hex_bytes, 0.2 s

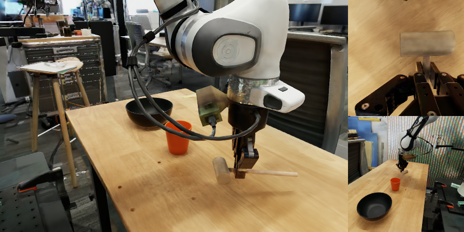R 144 322 435, -1 100 0, 5 0 100, 11. Camera 380, 0 40 92, 100 0 0

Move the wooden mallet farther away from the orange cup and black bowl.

73E6D580C800800800FFF
